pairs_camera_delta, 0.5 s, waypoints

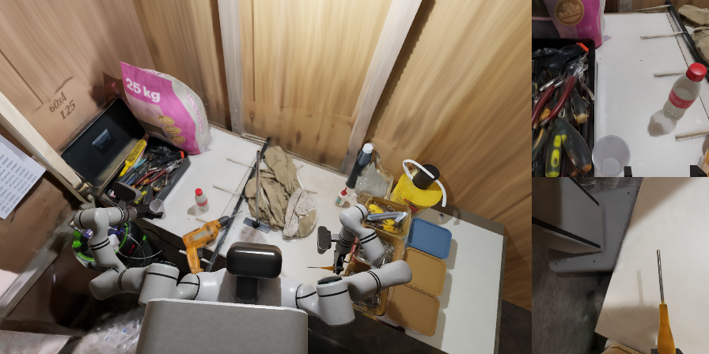R 273 357 1268, -5 73 68, 7 -68 73, 17. L -445 132 1274, 25 2 97, 88 42 -24, 64. Camera 1373, 2 -51 -86

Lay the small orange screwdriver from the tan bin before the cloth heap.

R: position x=-12 y=+9 z=+62 rotation rx=+4.6 ry=+11.7 rz=+14.3 grip=-17
